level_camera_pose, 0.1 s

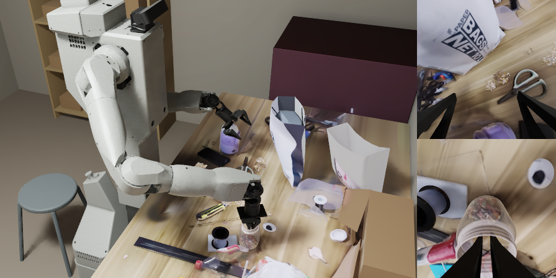R 163 1253 1218, 0 100 -1, 99 0 17, 11. L 170 1154 1756, 75 62 -24, -57 43 -70, 90. Camera 1347, 0 56 83, 100 0 0
R541813555500600499599500517011 L543788689575562476443543430090

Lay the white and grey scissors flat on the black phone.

R541811554500600499599500517005 L543789689573564475440542433089
